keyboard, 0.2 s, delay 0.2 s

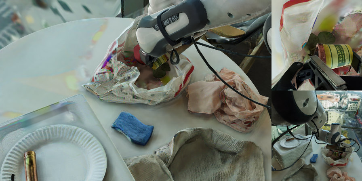R 67 761 826, -4 98 20, -75 11 -65, 59. Camera 846, 0 74 67, 100 0 0

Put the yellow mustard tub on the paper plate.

> a6 r20 s9 x40
